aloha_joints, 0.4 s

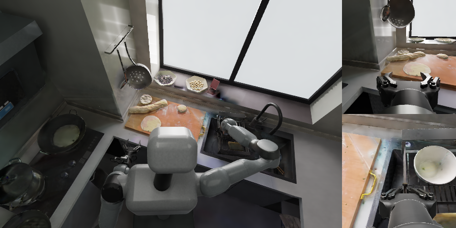R joints 42 19 -105 89 122 -31 24, 525 -471 64, 36 -5 -93, -14 -99 0, 11. L joints 99 -74 -34 -128 -12 17 1, 409 215 153, 95 -13 -30, -14 -99 1, 89. Camera -191 -16 1377, 56 -4 -83, -3 -100 2
[1.730, -1.292, -0.587, -2.239, -0.210, 0.302, 0.015, 1.00, 0.738, 0.326, -1.835, 1.546, 2.138, -0.538, 0.420, 0.12]

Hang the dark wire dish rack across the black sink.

[1.730, -1.292, -0.587, -2.239, -0.210, 0.302, 0.015, 1.00, 0.760, 0.414, -1.880, 1.532, 2.391, -0.407, 0.597, 0.00]
